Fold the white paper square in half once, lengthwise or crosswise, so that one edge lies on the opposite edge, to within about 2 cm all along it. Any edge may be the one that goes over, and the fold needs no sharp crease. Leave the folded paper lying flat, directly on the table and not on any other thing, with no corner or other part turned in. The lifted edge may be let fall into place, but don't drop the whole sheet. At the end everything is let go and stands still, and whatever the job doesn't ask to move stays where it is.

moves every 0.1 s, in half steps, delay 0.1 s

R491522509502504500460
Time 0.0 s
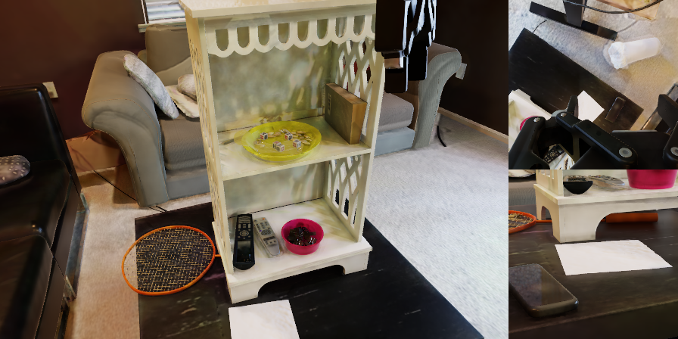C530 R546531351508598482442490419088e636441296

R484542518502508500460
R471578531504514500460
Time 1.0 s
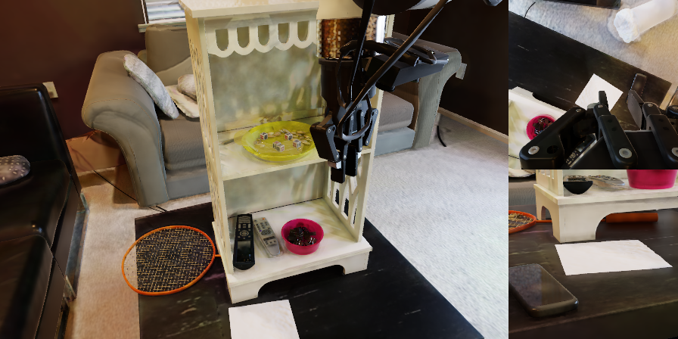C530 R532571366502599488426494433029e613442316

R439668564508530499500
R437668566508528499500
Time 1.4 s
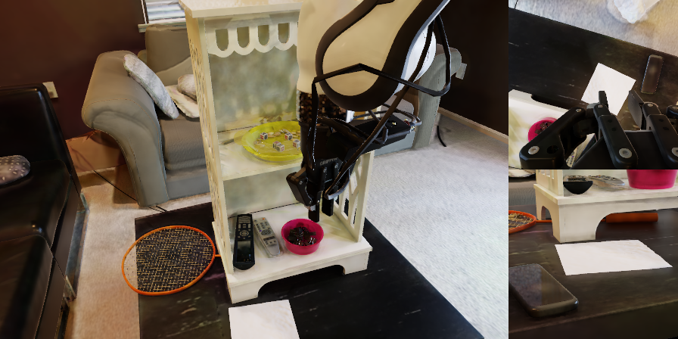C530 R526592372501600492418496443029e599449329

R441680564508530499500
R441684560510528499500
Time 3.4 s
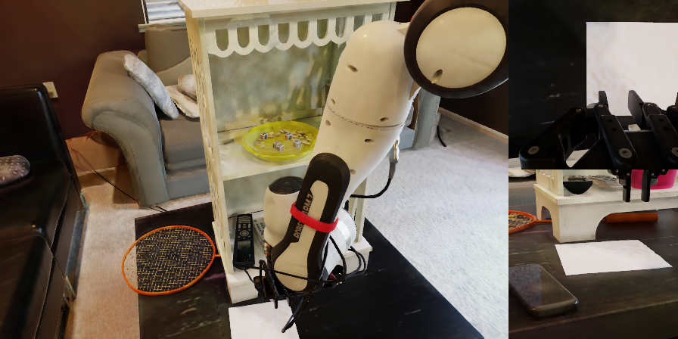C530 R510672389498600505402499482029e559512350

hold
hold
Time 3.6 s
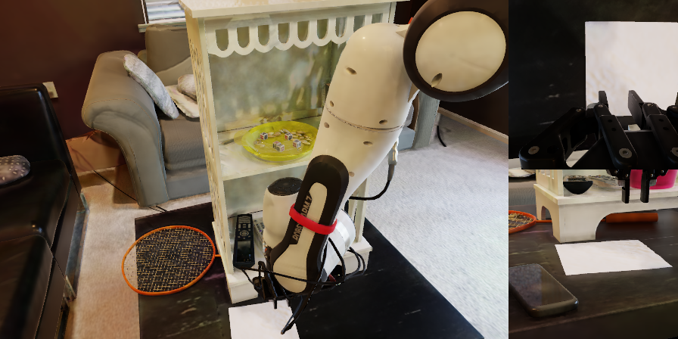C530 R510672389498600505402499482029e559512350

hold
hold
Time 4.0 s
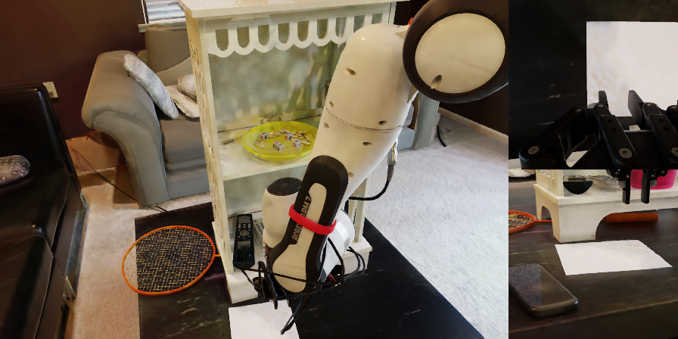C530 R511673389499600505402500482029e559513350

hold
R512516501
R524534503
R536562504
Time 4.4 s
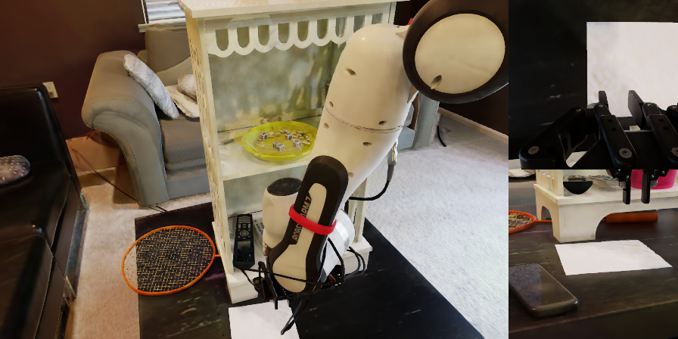C530 R511673389499600505402500483029e559513350

R539586508
R529594511
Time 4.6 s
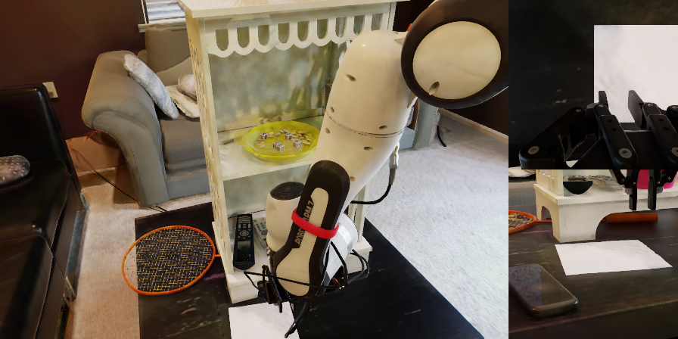C530 R514677389501600504401502484029e559516351

R517594512503498506500
R503582510503498506500
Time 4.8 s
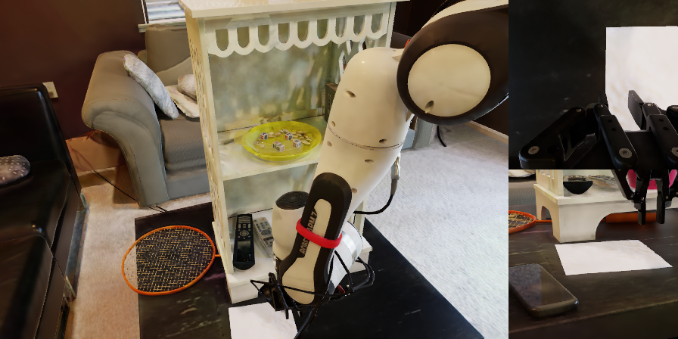C530 R518683389502600503401503485029e559521352

R495568510503496508500
R487548511503496508500
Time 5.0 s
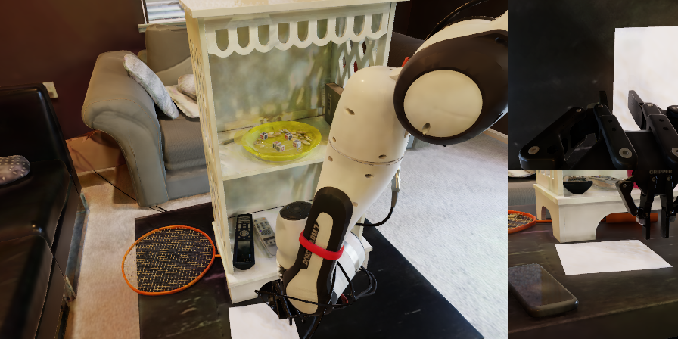C530 R520689389503600503401503485029e560526352

R485534510503496508500
R485520510503496508500
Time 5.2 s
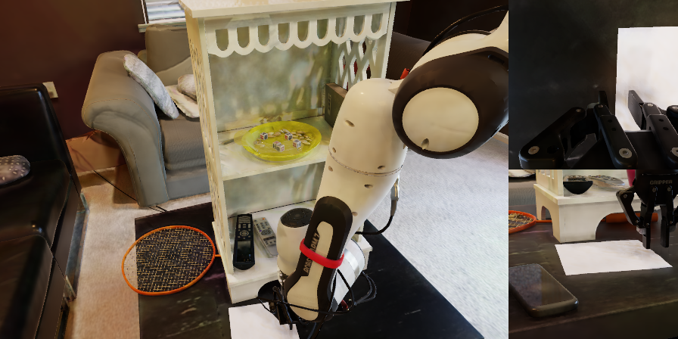C530 R520692389502600504401503485029e560530352

R487512509503496506500
R489506509503496506500
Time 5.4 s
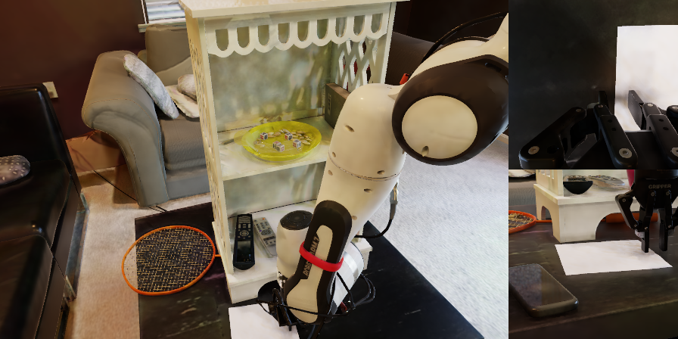C530 R519694389502600504401502485029e560531352

R491504507503498506500
R493504505501498506500
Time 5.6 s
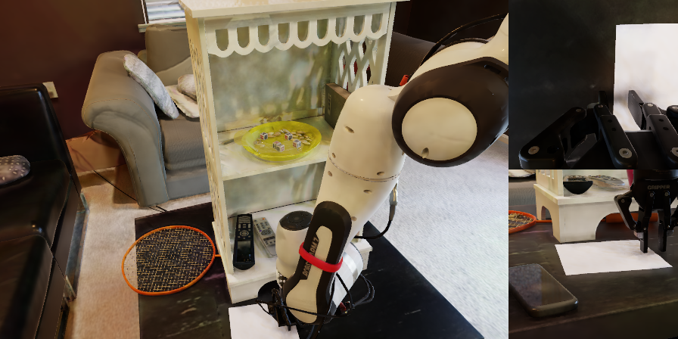C530 R519694390502600504401502485029e560532352

R493504505501498506500
R496506504501496506500
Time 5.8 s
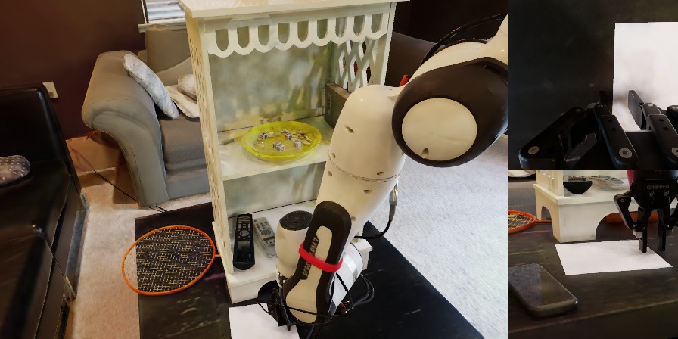C530 R519694390501600505401502485029e560532352

R496504502
R496504500
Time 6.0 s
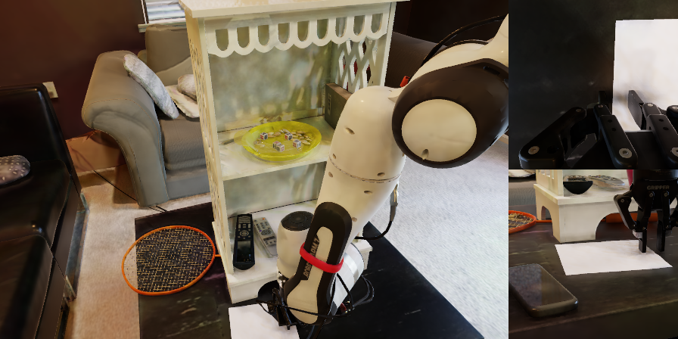C530 R518694391500600505401501484029e560532352

R496500498
R496500498
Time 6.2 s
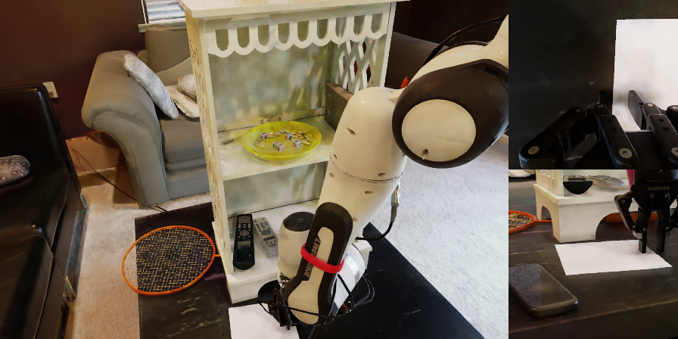C530 R518694391499600505401500483029e561532353

hold
hold
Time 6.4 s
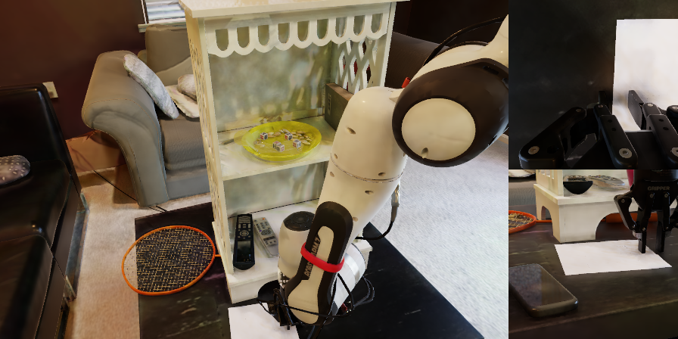C530 R518694391499600505401499483029e561532353

hold
hold
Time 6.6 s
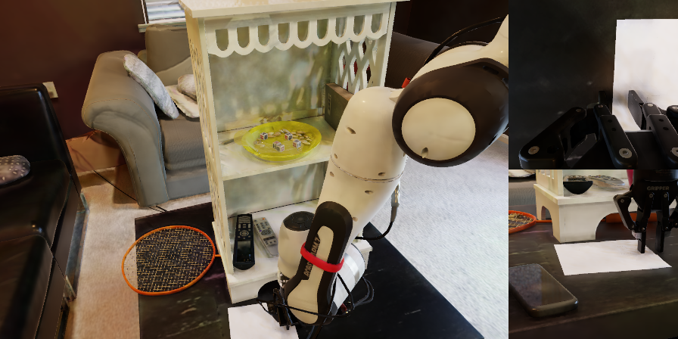C530 R518694390498600505401499483029e561532353

hold
hold
R502500498500500498470
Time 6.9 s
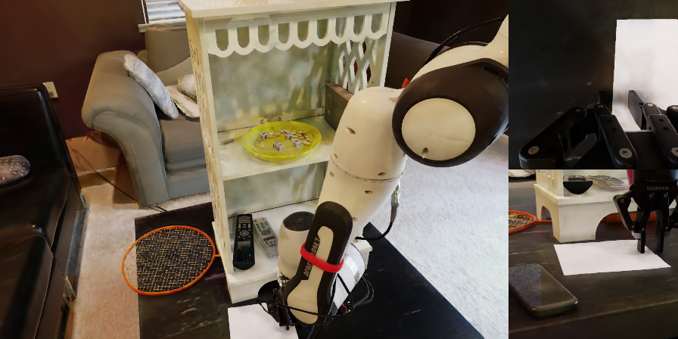C530 R518694390498600505401499483029e561532353

R502500498500500498470
R502500498500500498473
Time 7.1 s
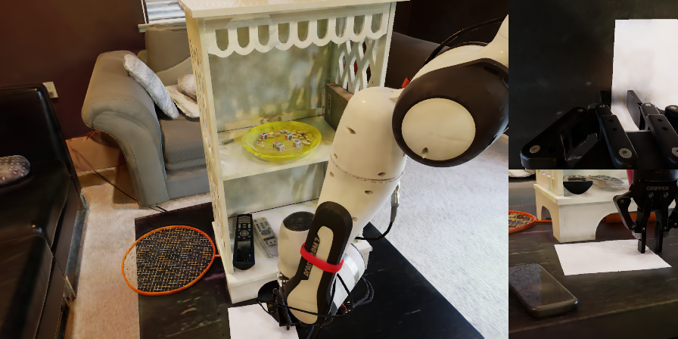C530 R517694390498600505401499483021e561532353

R506502499500500498483
R504502496500500498491
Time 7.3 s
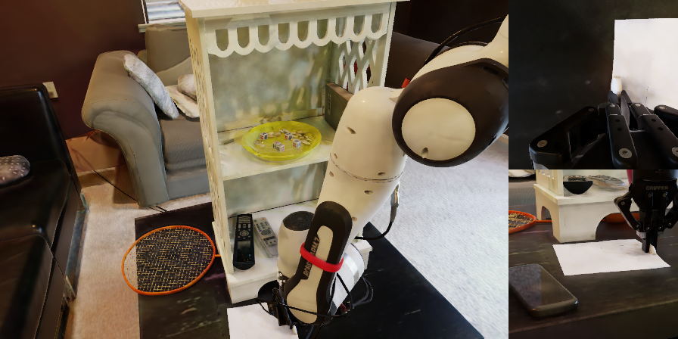C530 R517694391498600505401499483009e561532353

R504502496500500498491
R504500496500500498491
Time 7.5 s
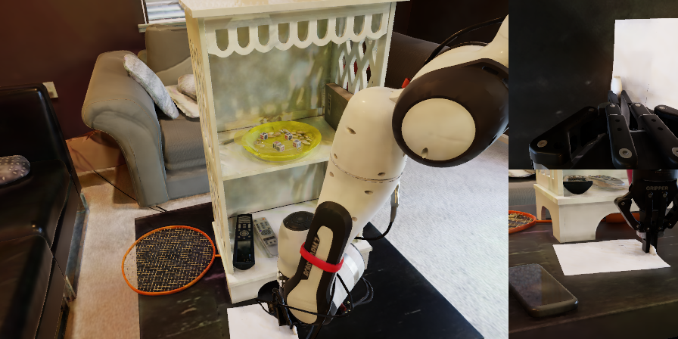C530 R518694391498600505401499483009e561533353

R504500498
R504500498
R504500498
R504500498
R505480494
R505458492
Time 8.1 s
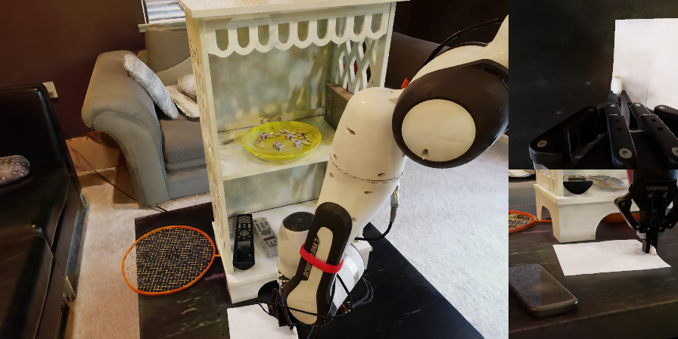C530 R518694390498600505401499483009e561532353

R505420487
R508384483
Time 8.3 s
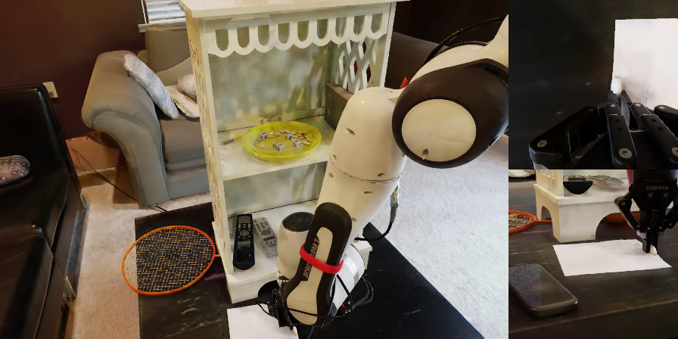C530 R518694390499600505401499483009e560532352

R506346483
R510322481
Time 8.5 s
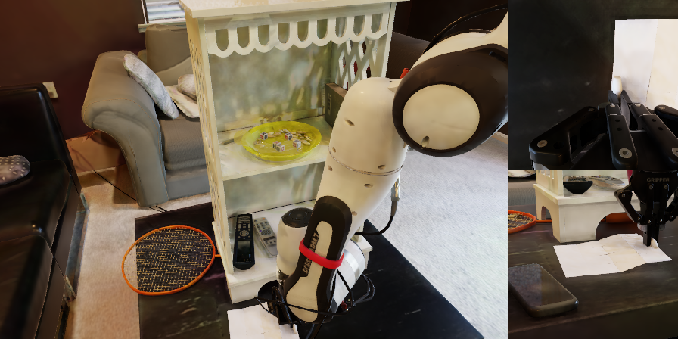C530 R517689389499600505402500483009e560526352

R514316483
R520320486
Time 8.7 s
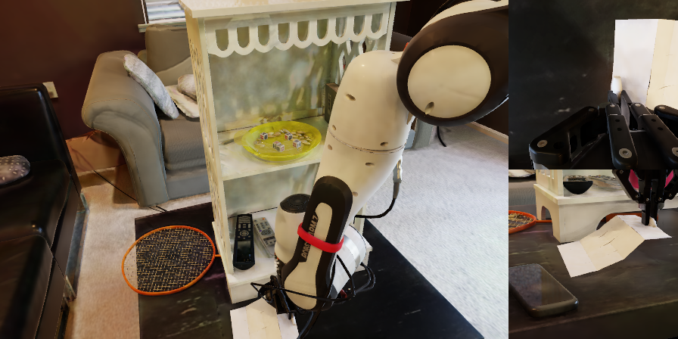C530 R516682388499600505402500483009e559519351

R522342486
R522366486
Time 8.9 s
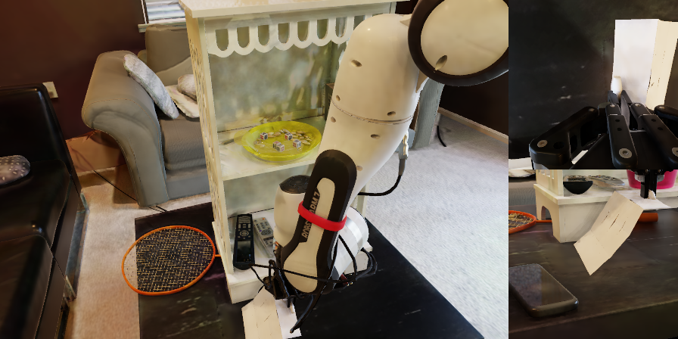C530 R515668388498600506401499483009e560507350

R524406486
R521438488
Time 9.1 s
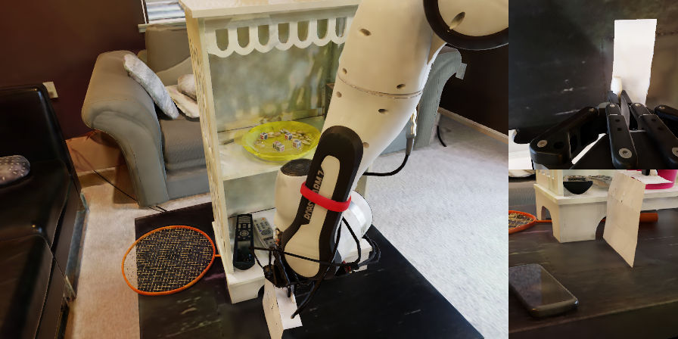C530 R515661388498600506401499483009e561500349

R519462490
R517476494
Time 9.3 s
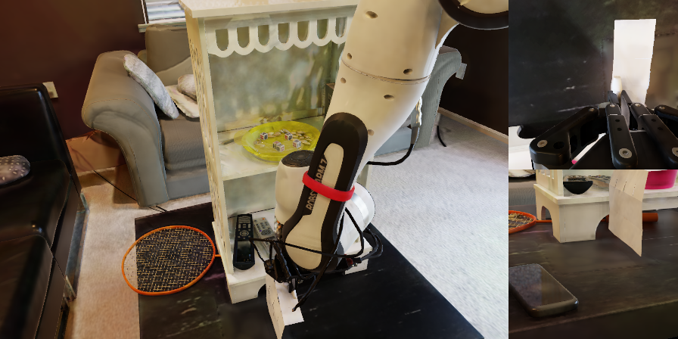C530 R516656387498600506401499483009e562496348

R512478497
R508478499
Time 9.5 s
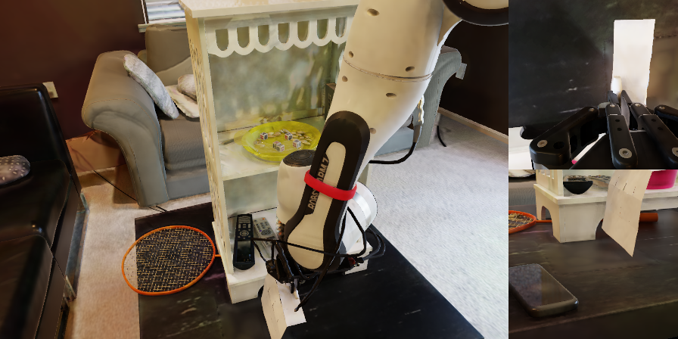C530 R517656387498600506401499483009e562495348

R504480500
R500486500
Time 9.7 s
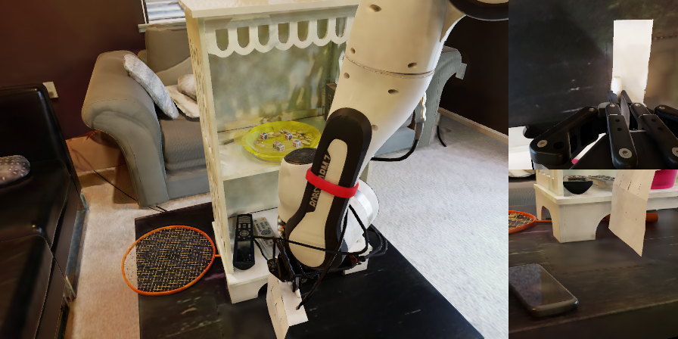C530 R518655387499600505401500483009e562494347

R500494500
hold
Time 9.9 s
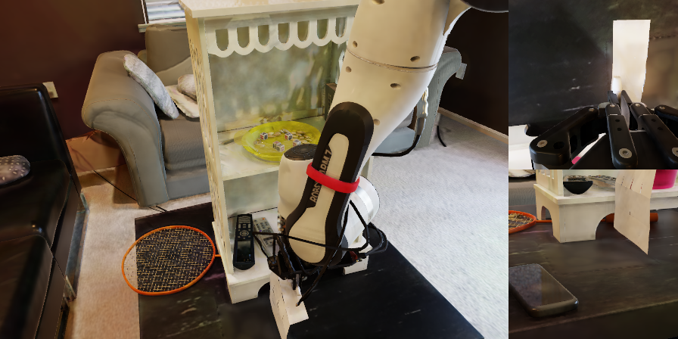C530 R518653387499600505401500484009e563492347

R500506500
R500506500
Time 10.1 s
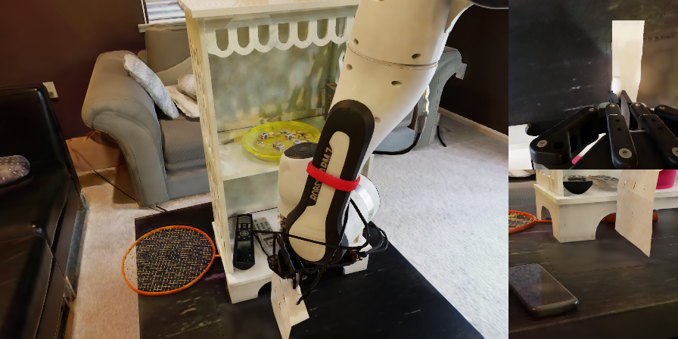C530 R518653387499600505401500484009e563492347

R498506502
R496506502
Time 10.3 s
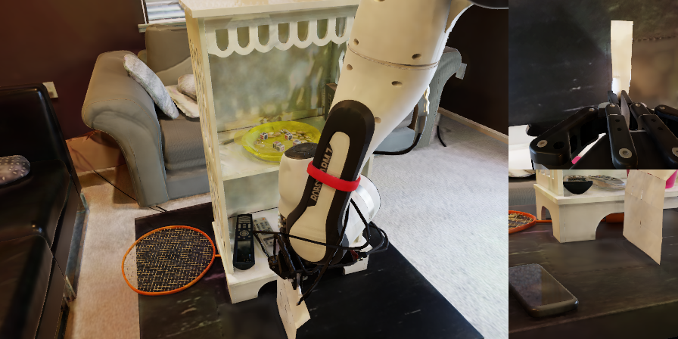C530 R519653386499600505401500484009e563492347

R496506502
R496506502
